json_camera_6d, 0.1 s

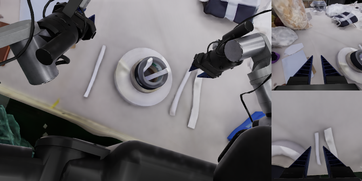R 254 -76 911, -29 14 95, 84 51 18, 44. L -145 -239 653, 27 -60 75, 81 57 16, 31. Camera 849, 29 -14 -95
{"right": {"position": [0.254, -0.076, 0.911], "rotation": [0.460, -0.847, 0.266, 0.840, 0.512, 0.180], "gripper": 0.044}, "left": {"position": [-0.145, -0.239, 0.653], "rotation": [0.521, -0.568, -0.637, 0.809, 0.567, 0.156], "gripper": 0.031}}

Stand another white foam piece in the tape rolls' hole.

{"right": {"position": [0.249, -0.075, 0.929], "rotation": [0.459, -0.848, 0.265, 0.840, 0.511, 0.181], "gripper": 0.045}, "left": {"position": [-0.146, -0.239, 0.653], "rotation": [0.520, -0.571, -0.636, 0.811, 0.564, 0.157], "gripper": 0.031}}
